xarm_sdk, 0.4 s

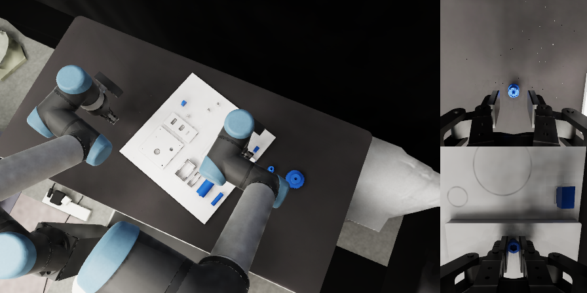R 528 -177 43, 0 0 -100, -29 -96 0, 11. L 471 259 53, 0 0 -100, -30 -96 0, 30. Camera 269 -231 1130, 22 9 -97, 39 -92 0
right.set_servo_cartesian([527.9, -177.4, 43.3, 179.9, 0.2, -17.0])
right.set_gripper_position(113)
left.set_servo_cartesian([470.9, 259.1, 52.6, 180.0, 0.2, -17.2])
left.set_gripper_position(300)

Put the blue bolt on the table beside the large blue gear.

right.set_servo_cartesian([528.5, -178.1, 72.7, 180.0, 0.2, -17.0])
right.set_gripper_position(0)
left.set_servo_cartesian([470.8, 259.1, 52.7, 180.0, 0.1, -17.1])
left.set_gripper_position(301)
